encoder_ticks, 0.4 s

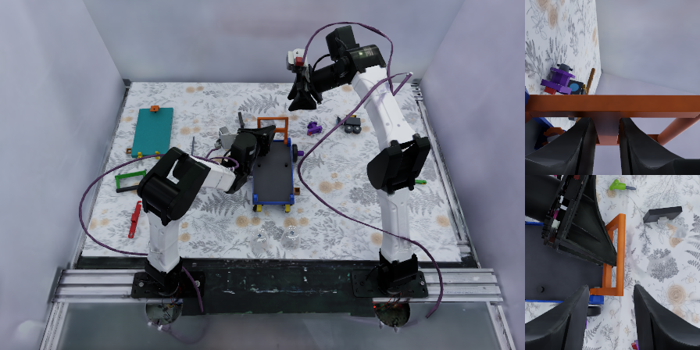R joints 18 128 143 -73 -54 -61, 438 -39 258, 4 86 -51, 99 3 13, 32. L joints -35 112 52 47 -18 -98, 450 18 116, 94 -26 -23, 24 0 97, 14. Camera -194 36 937, 50 1 -86, 0 -100 -1
2252,3508,3674,1220,1429,1353,32,1648,3328,2637,2578,1840,930,14

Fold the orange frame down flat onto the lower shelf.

2270,3481,3493,1401,1479,1396,32,1648,3328,2637,2578,1840,930,0
